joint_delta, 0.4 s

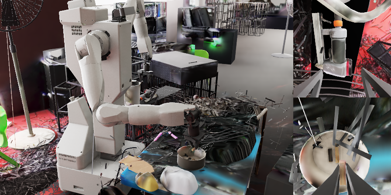R joints -29 -31 26 77 40 -35 85, 653 -271 596, 9 19 -98, 93 -36 1, 10. L joints 9 126 -86 -124 -6 -13 12, 50 567 659, -3 -16 -99, -99 17 1, 66. Camera 889 -1653 1381, -33 88 -34, 94 35 0

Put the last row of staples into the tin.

R504527497428495533449497 L500500500500500500500499
